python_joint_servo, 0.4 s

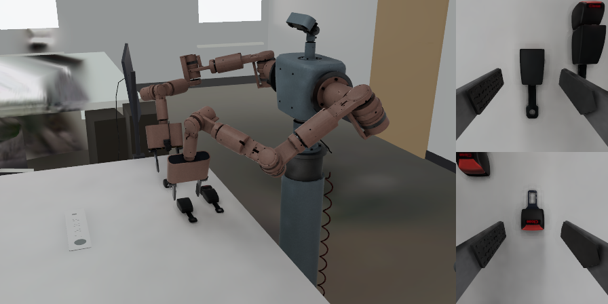R joints -14 64 14 -62 92 79 -56, 520 -221 75, 2 36 -93, 100 -1 1, 81. L joints -143 -98 143 -67 -50 88 35, 519 56 74, -1 -37 -93, -100 1 1, 82. Camera 943 1679 850, -32 -88 -34, -94 34 0
right.servo_j([-0.244, 1.125, 0.247, -1.084, 1.602, 1.373, -0.984])
right.gripper.move(0.081)
left.servo_j([-2.490, -1.709, 2.494, -1.172, -0.881, 1.537, 0.603])
left.gripper.move(0.082)

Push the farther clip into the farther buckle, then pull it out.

right.servo_j([-0.223, 1.112, 0.252, -1.097, 1.613, 1.393, -0.979])
right.gripper.move(0.082)
left.servo_j([-2.509, -1.698, 2.485, -1.192, -0.896, 1.561, 0.595])
